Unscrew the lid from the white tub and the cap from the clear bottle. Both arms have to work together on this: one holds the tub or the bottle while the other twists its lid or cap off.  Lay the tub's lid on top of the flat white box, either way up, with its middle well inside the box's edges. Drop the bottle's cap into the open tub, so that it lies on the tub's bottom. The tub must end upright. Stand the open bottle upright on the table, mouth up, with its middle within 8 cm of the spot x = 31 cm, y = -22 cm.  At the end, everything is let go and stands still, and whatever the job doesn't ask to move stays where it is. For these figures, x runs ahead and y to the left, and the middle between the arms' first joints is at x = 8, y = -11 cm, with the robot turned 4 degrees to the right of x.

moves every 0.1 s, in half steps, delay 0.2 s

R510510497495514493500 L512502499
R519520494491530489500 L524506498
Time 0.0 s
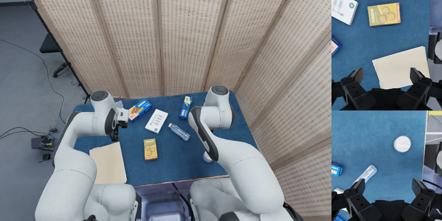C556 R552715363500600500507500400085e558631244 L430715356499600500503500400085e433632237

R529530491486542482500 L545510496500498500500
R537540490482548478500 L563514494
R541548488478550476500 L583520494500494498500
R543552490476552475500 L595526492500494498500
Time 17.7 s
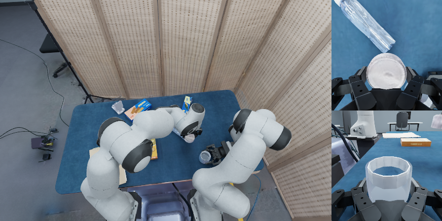C556 R561786343406525477477501597070e595656332 L537762372498600498600502507068e461636307

R517458508 L438484532500514500490
R511444507502500500490 L419478542500522500490
R507432507 L413474543500524498490
R484424502502494500490 L407474543502526498490
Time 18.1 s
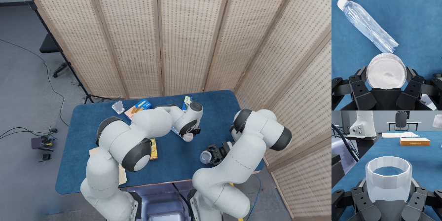C556 R563786343406525478478502598070e595655331 L532761376498600498600502503068e459636308

R460418494500490500490 L408478539502526498490
R439416486498486500490 L406482537500528498490
R439424484498488500490 L427486523500520498490
R428434481498486500490 L427490525500520498490
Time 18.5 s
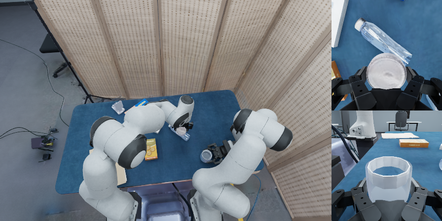C556 R562783344406526478477501597070e594653330 L521759384498600499600502493068e455635309

R420446478500486500490 L427492531500522498490
R410456477500486498490 L420492538500526498490
R425462482500490498490 L433494529502520498490
R421464484500490498490 L432494535502520498490
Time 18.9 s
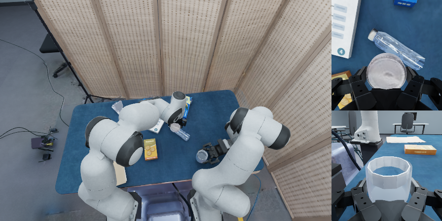C556 R553779342408524471470501595070e589650330 L512758390498600499598502483068e452634310

R417464488500492498490 L433496541502524498490
R409466487500492496490 L428498551502526498490
R425466490502494496490 L441498542502520498490
R421464486502492496490 L443504550502520498490
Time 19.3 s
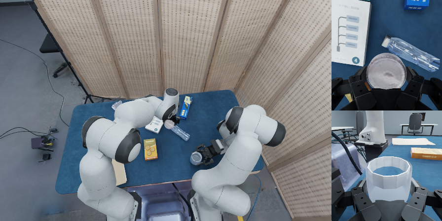C556 R541779338410524463462501593070e584648331 L501758398498600499596502471068e449634311

R419464486502492496490 L444510557502524496490
R411464485500492496490 L439518564500526496490
R427466487500494496490 L452520555500520498490
R423466484500492496490 L454538558500520498490
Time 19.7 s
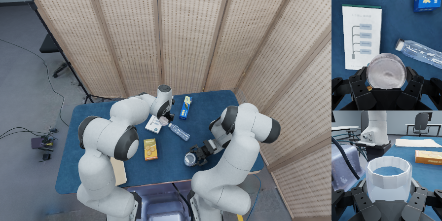C556 R533779337412524459458501591070e580648333 L492758403498600499593502463068e447634313

R419468484502492496490 L458552558500524498490
R411468483502492496490 L453564564500528496490
R429468485500494496490 L464556557502522496490
R431482483500496496490 L469568551502522496490
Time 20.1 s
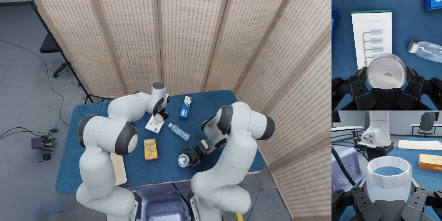C556 R520779334415524454452501588070e575647334 L484762410498600498588501453068e445637318

R433496483500498496490 L475580544504522498490
R439500486 L482578536504522498490
R451512487 L487576531504520498490
R465524490 L491572527504520500490
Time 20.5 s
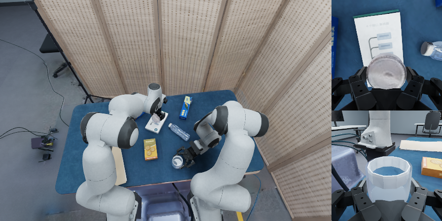C556 R513780332417525451450501586070e571648336 L479769415500600498584499446068e445641323

R476522496 L494556523504516500490
R482518500 L494542521504512500490
R483510506 L494530521506510501490
R485506511504502504490 L492524521506508503490
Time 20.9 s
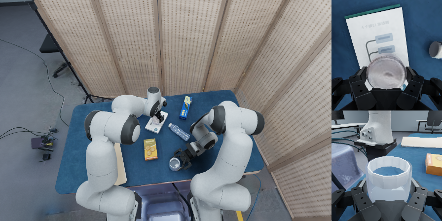C556 R509784330418527450449503586070e569649338 L479778416501600498581498441068e445645328

R485502513504502504490 L492520519506508503490
R487502513 L492520519506508503490
R487504513 L492518519506508503517
R487504513 L490516519506508503517
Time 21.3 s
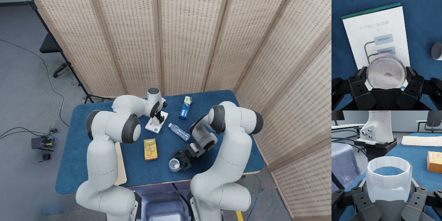C556 R509786330418526450449503586070e569652340 L479781416501600497581498441068e445647330

R487504513504504502515 L490514517506508503517
R487504513504504502515 L490512517506508503514
R487504513504504502515 L490482517506506503500
R489502511502502502510 L492452515504506502500
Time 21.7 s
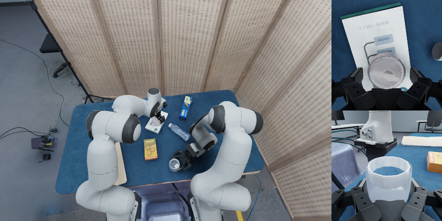C556 R509786330417526450449503586075e569652340 L479781416501600498580498440085e445647330

R507490511 L493442509
R529480513 L492438499
R552466523 L487434485500506502500
R571452529 L486434476500508502500
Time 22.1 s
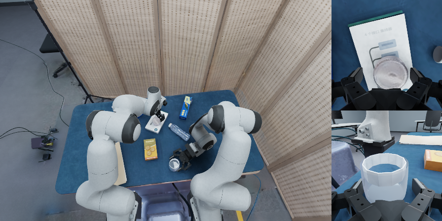C556 R508788332417526451450502587085e569653341 L479778419501600500579499439085e445647330

R573438530504488502500 L485426466498514502500
R567428529510480501500 L484422456498520502500
R553420532516468498500 L484416442498524502500
R545418531523458494500 L483414432498528502500
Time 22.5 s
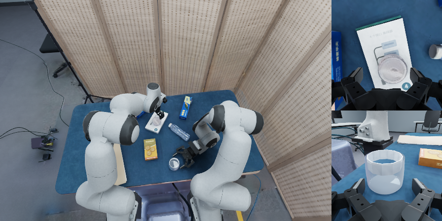C556 R514786337417526451449499586085e570652340 L478770420500600501576500436085e444643326

R537418534525452492500 L482414420498530502500
R529422535527448491500 L481416414498530500500
R521426534527448491500 L481422406498530500500
R519430534525448490500 L480428401498528500500
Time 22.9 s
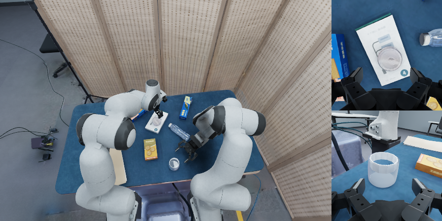C556 R519779345427534440434487574085e568647336 L477758416500600501565501424085e442637318

R521434534525448490500 L482436396496528500500
R522438536525448490500 L485442390496528498500
R522440538527448491500 L485446388496528498500
R522442540527448491500 L485450386496528498500
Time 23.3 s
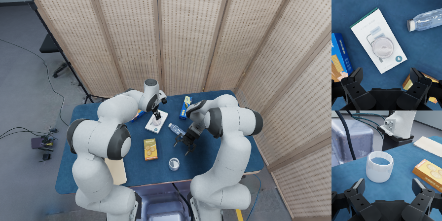C556 R518774352441544432420480556085e563644333 L476750408498600501554502416085e440631309

R524442543529448491500 L484454384498528498500
R524444543529450491500 L484456384498528496500
R526446545529450491500 L484458382498528496500
R528448545529450489500 L484458382498528498500
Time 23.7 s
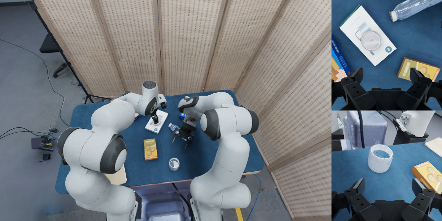C556 R517770360459555428409475533085e558642332 L475744397498600501540501408085e439627297

R529454547529450489500 L484458382498526498500
R529458549529450489500 L488460382498526498500
R531462553529450489500 L490460382498528498500
R530468557531450487500 L490462382498528496500
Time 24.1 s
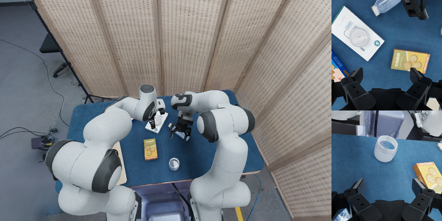C556 R516767369476567429404473507085e555641331 L473739385498600500526501403085e437624284

R530474561533450487500 L490462384498528496500
R528480561533452487500 L487462386500528496500
R528484563533452489500 L487464386500528496500
R528488563533452489500 L487464386501528494500
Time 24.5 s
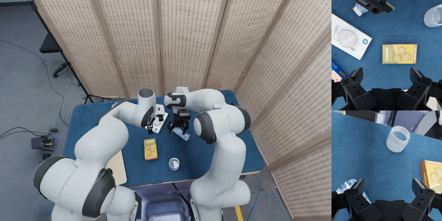C556 R516766378494577437405475480085e551641330 L472733374498600500511500401085e435623270

R528490565533452489500 L487466388499526494500
R528490563531454489500 L487470394499524494500
R527486547523466488500 L490480417501516494500
R528486545521470488500 L491486427501514492500
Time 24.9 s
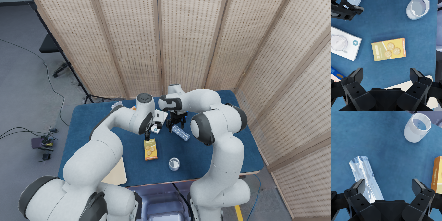C556 R515768388509587452414483452085e548641330 L471727361497600500494500400085e431625256

R530486545521472490500 L495492433499512492500
R530488545521472490500 L494494437497512494500
R531486535517478490500 L496498445497508494500
R529486529515482489500 L497498451499506494500
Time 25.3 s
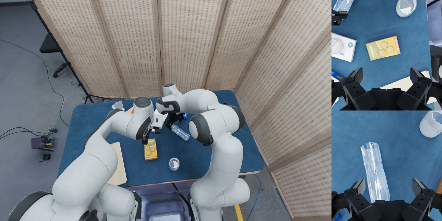C556 R515769394516591462422489438085e546641330 L470724355497600501487500401085e428627248

R529486527513484489500 L496500455499504492500
R531486527513484491500 L496502457499504492500
R531486527513484491500 L496502457499504492500
R531486527515484491500 L498502456497504492500
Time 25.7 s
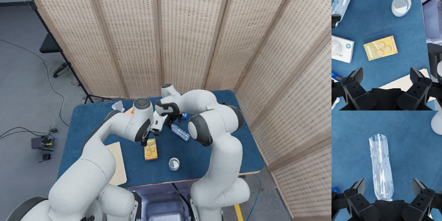C556 R514770397519593468427492433085e545641330 L470723353496600501485501401085e427628245

R531486527515484489500 L498502456497504494500
R532484519513488489500 L500502460497502494500
R533482511509492491500 L500504464499502494500
R534482505507494491500 L499504466499500492500
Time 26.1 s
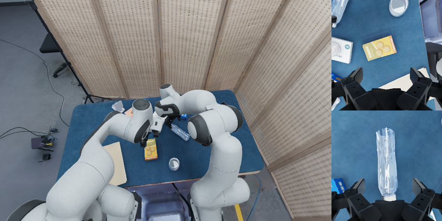C556 R514771400521594474431495427085e545642330 L469723351497600501483500402085e426629244

R536480504507496491500 L497506466499500492500
R536480504507498491500 L497506466499500492500
R536480504507498491500 L497504472
R532480501505500492500 L498500480
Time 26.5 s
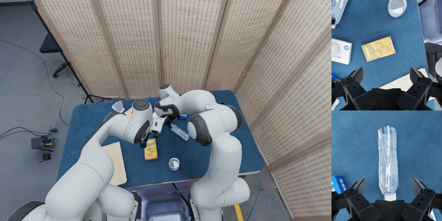C556 R514771401522594475433496426085e545642330 L470723350498600500482500402085e425629242

R524482498505502494500 L499496490
R517482496 L500496498
R511484493 L502498502
R505488494 L502500504
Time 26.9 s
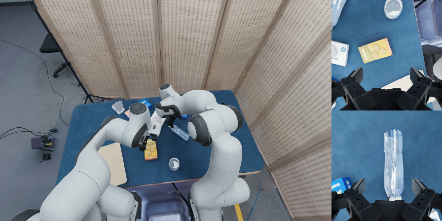C556 R517770402525594477434499425085e545641329 L469723346500600501482501402085e424631238

R502496496 L502502504
L502502504
R498506502 L502502504
R498506502 L502502504
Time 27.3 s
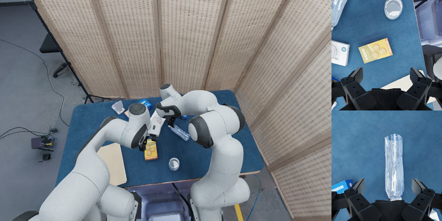C556 R518768401526594478433501425085e545639327 L469723346500600501482501402085e423632238

R496506504 L502502504
R496506504 L502502504
R496506504 L502502504
R496506504 L502502504
R496506504 L502502504
R496504504 L502502504
R496504502 L503500506
R496504504 L503498506
R498504504 L503496506
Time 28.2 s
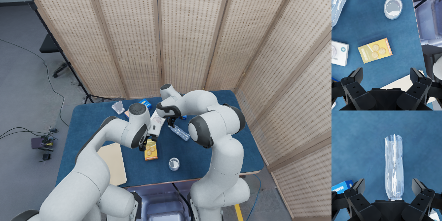C556 R519768401526594478433501426085e546639327 L469723346500600501482501402085e423632238

R498502504 L502496504
R500500504
R498498504
R498498504
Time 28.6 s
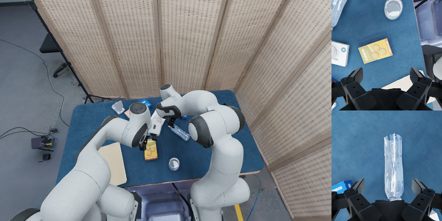C556 R518769401526594477433500426085e546640327 L470723347500600500482500402085e424631239

R498498504
hold
hold
hold
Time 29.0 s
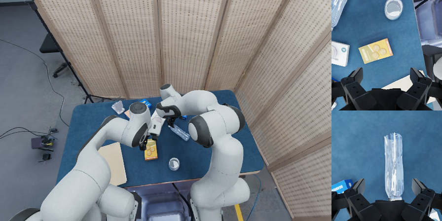C556 R518769401526594478433501426085e546640328 L470723347500600500482500402085e424631239

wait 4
R493508491498498500495
R485520484498498500495
R484536476498498500495
R489552473
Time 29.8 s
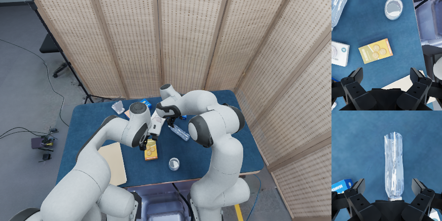C556 R518769401525594478433500425082e545640328 L470723347500600500482500402085e424631239

R499562474
R506568477500496500500
R514568477
R518566480
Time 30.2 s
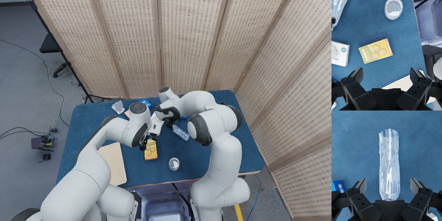C556 R516775399526594476434499425080e545642331 L470723347500600500482500402085e424631239

R520556484
R520546486
R513528489
R509514491
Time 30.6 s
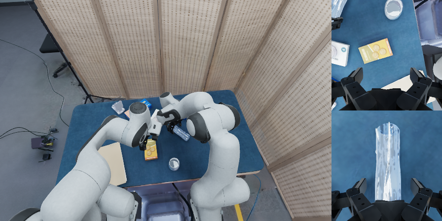C556 R518785396526593475434498425080e545646334 L469723347500600500482500402085e424631239

R507504495
R507500495
R507500495506500499460
R507500495506500499460
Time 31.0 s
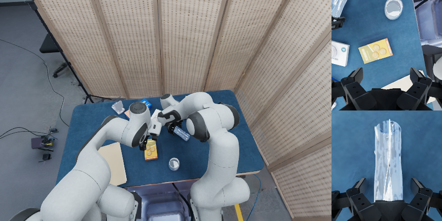C556 R518787396526593475434498425080e545647336 L469723347500600500482500402085e424631239

R507498493504500498460
R507496493502498498460
R505492494502498500460
R504490496502500500460
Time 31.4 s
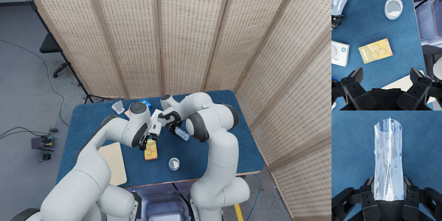C556 R519788395526594476434499425047e544647335 L469723347500600500482500402085e424631239

R505468494502498502460
R503448494503498506460
R501430492508492521490
R497420488510486535490
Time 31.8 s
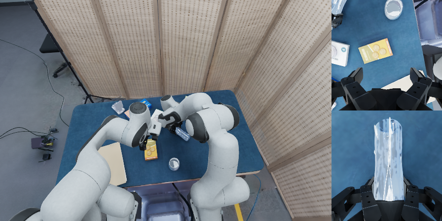C556 R519787395526594477435500424043e544645333 L469723347500600500482500402085e424631239

R498418480511482547490
R503416472513482554490
R505420466513480554490
R506422464515480552490
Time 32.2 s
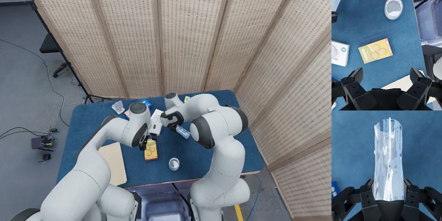C556 R518776395510599486441495420043e548636322 L469723347500600500482500402085e424631239

R504428458517480552490
R500430456517480550490
R503438448519478550490
R504442444519478548490
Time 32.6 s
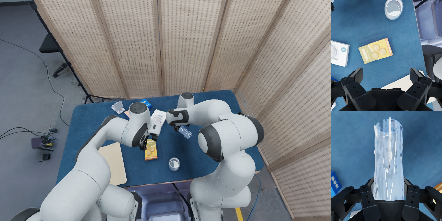C556 R519765390484598493450486414043e552628307 L469723347500600500482500402085e424631239

R504452440521478548490
R501458434521478548490
R499464430519478552490 L522502500500504502483
R499468430519478554490 L542506502500508502483
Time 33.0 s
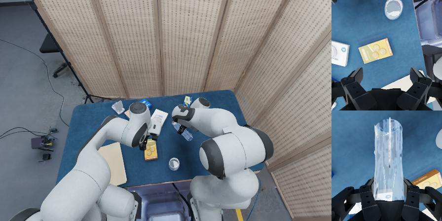C556 R521759383464593500461485409043e551625295 L469723347500600500482500402085e424631239

R496472437519480552490 L572510503500512500484
R496476445519480550490 L596512508498516500500
R490478461518484542490 L601512512496514496500
R490480465518486542490 L613516518494514495500
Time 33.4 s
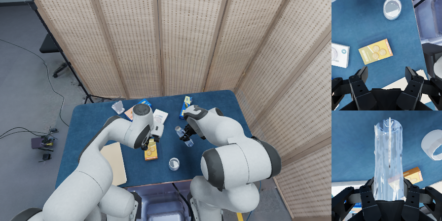C556 R523757371444583501474484405043e551623286 L472723346498600502478501402068e424631239

R487480467520486544490 L620520522492512495500
R489480471520488542490 L616522522492510495500
R493484471520488544490 L623524521492510495500
R495488473522488544490 L629526519492512495500
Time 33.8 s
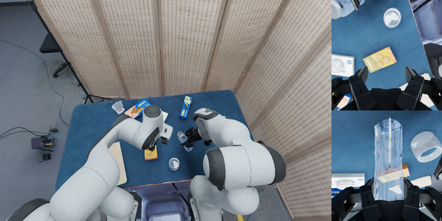C556 R523757361429570500485485402043e553623285 L485724346498600504468503405068e427629245

R492490479520490542490 L621524516490510495500
R494502483520490544490 L625524517490510495500
R493510485519490546490 L629524517490512495500
R495516491517492546490 L621524516492510495500
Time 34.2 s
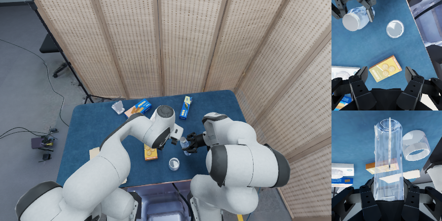C556 R524757353420559499493489401043e556623286 L496725347498600503462502408068e430626252

R498528500514492542490 L623532517492510497500
R499538506512494537490 L623540517492512497500
R500538516513494531490 L613542518494510497500
R499526528512496525490 L596556520496510500500
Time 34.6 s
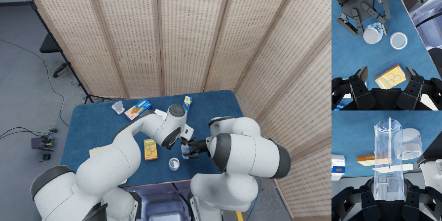C556 R523759347411546498500494400043e560625294 L509727347499600502455501411068e435624261

R501514534508498521490 L576566520496510500500
R500502538508500517490 L562570518496510502500
R500496538509500515490 L555566516498508502500
R502492538509502513490 L549552515
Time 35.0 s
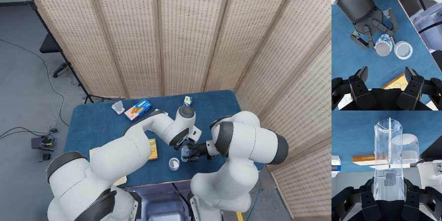C556 R523764344408540496502495400043e564627304 L519732348500600501450501414068e439623270

R502492536509502513490 L543546514498504500500
R503498530507502511490 L537540514
R500504520505502507490 L533538513500502500500
R497508510 L531538511500504500500
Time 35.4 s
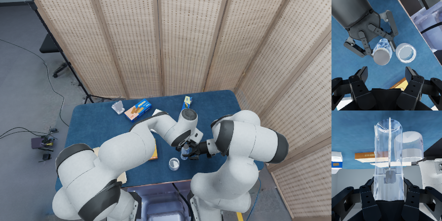C556 R524762347407537497502498400043e565628306 L522738348499600500447500415068e442624276

R492508503 L531540511
R492502501 L529542509
R492498501 L527542509498504500500
R496496502 L527538507
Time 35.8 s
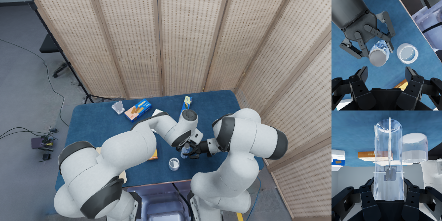C556 R524764349406534498502500400043e567630310 L522740349499600500445500416068e443624278

R500494500 L525532507
R502496500 L525528507
R502496500 L525524509
R502496498 L525524509
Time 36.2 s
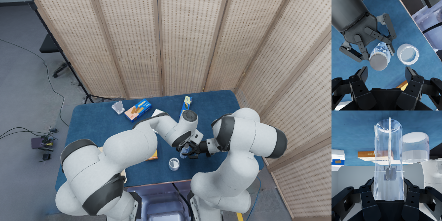C556 R523764349406534498502500400043e567630310 L523742349499600500445499416068e444624279

R502496498 L525524509
R502496498 L523522506
R502496498 L518518506
R502496498 L512512505
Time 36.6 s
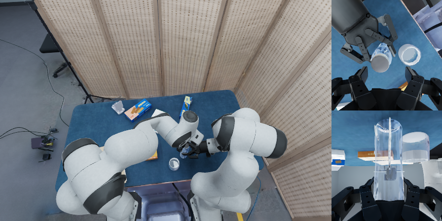C556 R523764349406534498502500400043e567630310 L524743349499600501444500417068e445624280

R502498496 L504506504
R500498496
R501500494 L496496502
R501502494 L496494500
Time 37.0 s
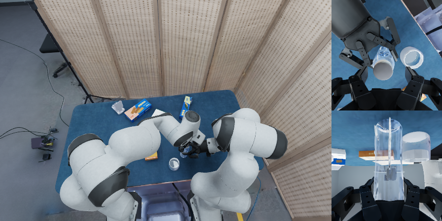C556 R523763350406534498502501400043e567630310 L526746350499600499444499417068e446625284

R500502496 L496494498
L496494496
L494494497
L494494497
